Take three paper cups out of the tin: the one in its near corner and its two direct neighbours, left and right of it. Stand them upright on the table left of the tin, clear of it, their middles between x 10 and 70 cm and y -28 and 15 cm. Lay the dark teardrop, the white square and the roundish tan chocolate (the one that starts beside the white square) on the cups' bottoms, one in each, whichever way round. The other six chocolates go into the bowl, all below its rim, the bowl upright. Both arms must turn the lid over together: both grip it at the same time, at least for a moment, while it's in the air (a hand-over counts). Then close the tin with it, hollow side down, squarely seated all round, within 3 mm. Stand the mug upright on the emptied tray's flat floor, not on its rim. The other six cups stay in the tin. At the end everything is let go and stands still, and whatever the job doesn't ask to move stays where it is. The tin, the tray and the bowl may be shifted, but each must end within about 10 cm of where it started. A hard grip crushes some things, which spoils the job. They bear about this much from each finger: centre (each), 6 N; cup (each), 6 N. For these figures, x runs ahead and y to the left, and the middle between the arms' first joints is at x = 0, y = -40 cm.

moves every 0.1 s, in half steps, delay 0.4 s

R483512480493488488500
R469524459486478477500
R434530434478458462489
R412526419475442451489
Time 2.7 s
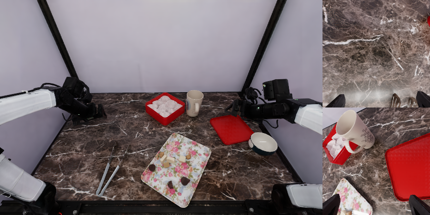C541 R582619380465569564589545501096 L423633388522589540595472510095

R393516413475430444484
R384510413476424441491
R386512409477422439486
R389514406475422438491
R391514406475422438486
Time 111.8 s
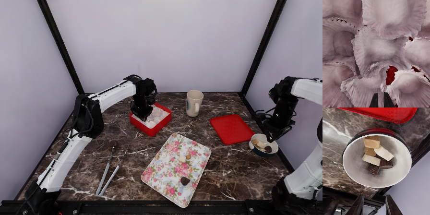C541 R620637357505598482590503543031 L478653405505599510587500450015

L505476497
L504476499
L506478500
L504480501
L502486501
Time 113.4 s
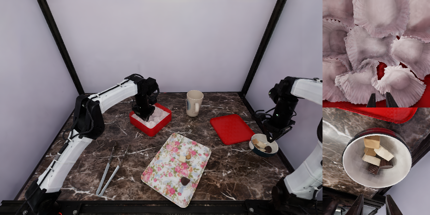C541 R620637357505598482590503543031 L480650404506599511587501451015

L498506499
L498504499
L500504500
L500504500
L500504500
L500516500498500501500
L500528500495500503500
L500540500493500502500
L500550500493500504500
L500562500490500505500
L500574500488500507500
L500568500490500505500
L499556498490500505500
L497540497493500504500
L497536495493500504500
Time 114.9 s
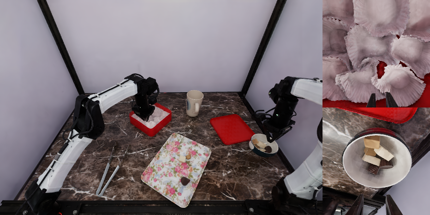C541 R620637357505598482590503543031 L480651403505599510587501451015

L499536498493500502500
L499536498493500502500
L499534498493500502500
L499524498
L500510500
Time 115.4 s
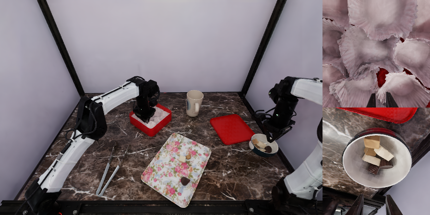C541 R620637357505598482590503543031 L480655404504600509587501451015

hold
L501494502
L501494502
L502494501
L502496501
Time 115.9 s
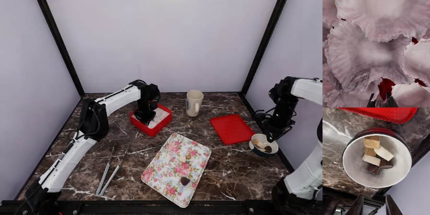C541 R620637357505598482590503543031 L480660403501600506587502451015

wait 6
L494496506510498509500
L488496513518496518500
L485496514525494527500
L484494510533494535500
L493496504535494538500
L495490503536496538500
L498480508533496529500
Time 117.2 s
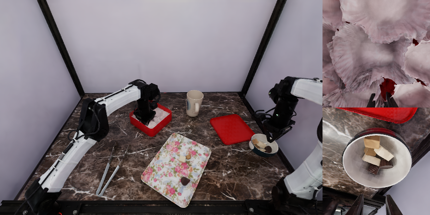C541 R620637357505598482590503543031 L479660404500600508587504451015

L496484507527496523500
L494488505518496516500
L494492505512496510500
L495494503508496507491
L495496503508496507491
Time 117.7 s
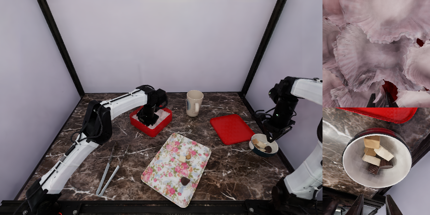C541 R620637357505598482590503543031 L479660404481595524583529453015

L497496503509496505495
L497496503509496505500
L495496503506496506500
L496496501506496506500
L496482501507498504500
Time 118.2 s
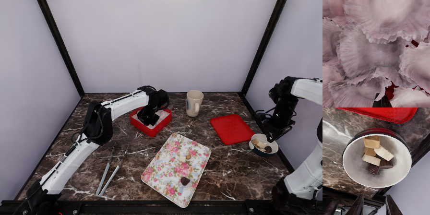C541 R620637357505598482590503543031 L479660404479594525583531453003

L496470501506500502500
L496458499506500500500
L496446499507502498500
L498430501508502494500
L498418499511502493500
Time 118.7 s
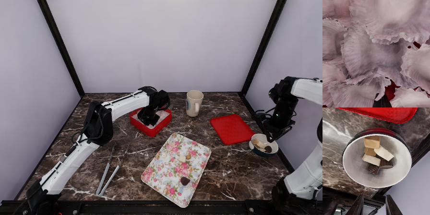C541 R620637357505598482590503543031 L479660404476593528583535456003

L498410499511502493500
L497408497512504493500
L499412496511504493500
L501416496511504493500
L499436496508504494500
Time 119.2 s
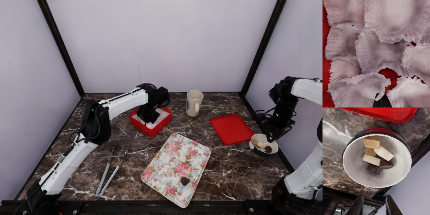C541 R620637357505598482590503543031 L479653405478592532583535457003

L501454498506504495500
L501466498
L501474498
L501478498
L501478498
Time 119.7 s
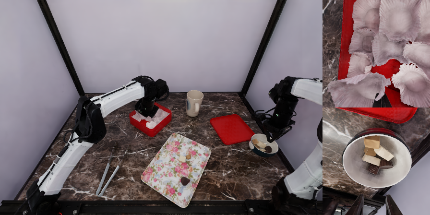C541 R620637357505598482590503543031 L479641405481591538584535459003

L501480498
L501484498
L499492498
L499502496
L499508498
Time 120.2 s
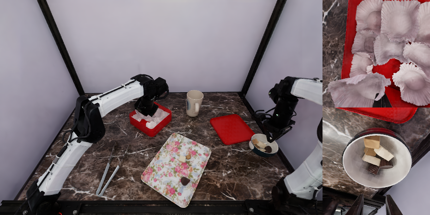C541 R620637357505598482590503543031 L479640405481590539584535459003

L501508498
L502506501
L502506499
L502506499
L502506499
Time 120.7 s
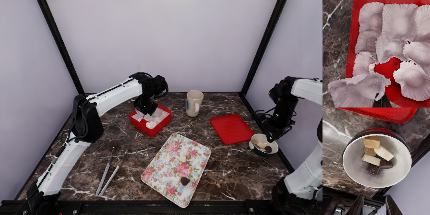C541 R620637357505598482590503543031 L479637404482590539584535458003

L502506501
L502506501
L502506501
L502506501
L502504501
L502504501
L502504501
L502504501
L502504501
L479504514498494499500
L455504530498488499500
L418504550500478500500
L387502568500472500500
L366502576499466502500
L360500575500466500500
L368498564502468499500
L372498555502468499500
L371500540501466498500
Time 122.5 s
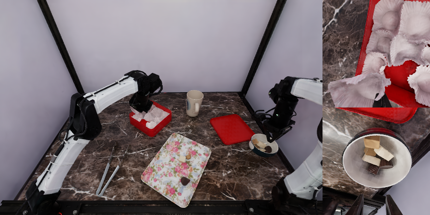C541 R620637357505598482590503543031 L469638410479591537587534465003

L366500528501464496500
L360504508497462495500
L360498493498460493500
L362484485502458492500
L365478484505458491500
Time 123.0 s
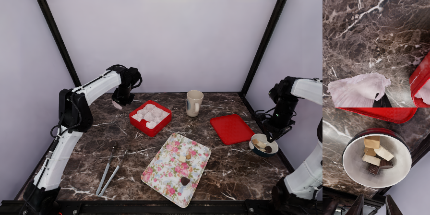C541 R620637357505598482590503543031 L441640422470591529593535486003

L364482480504458493500
L363490477502458494500
L363496477500458494500
L367498478500460494500
L388506485505466491500
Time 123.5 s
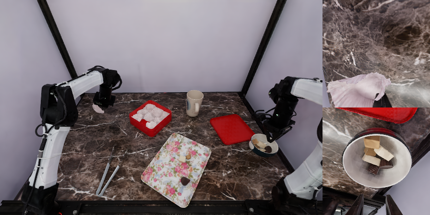C541 R620637357505598482590503543031 L414644418466593515594534507003

L409516491507472490500
L446530498510482486500
L470536508515490486500
L489540507515496484500
L496538507515500484500
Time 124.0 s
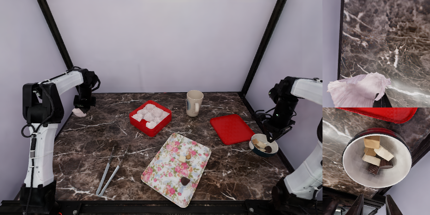C541 R620637357505598482590503543031 L390648414467594503591531527003

L494524505513500485500
L487514500512498487500
L485498502511498491500
L487488502510498495500
L489484503507498496500
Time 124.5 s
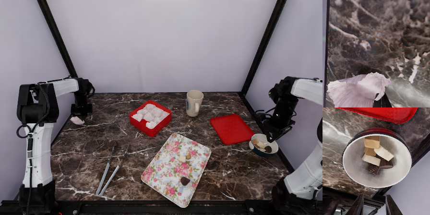C541 R620637357505598482590503543031 L388661413475597502592523531003

L489484501507498498500
L490484499
L488484498
L488484498
L491486501
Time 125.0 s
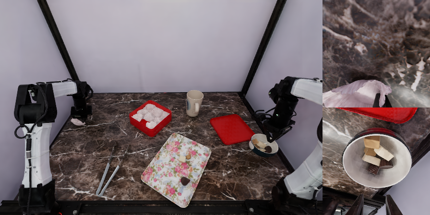C541 R620637357505598482590503543031 L387662413478597504593519532003

L498490501
hold
L502504499
L503504497
L502504499
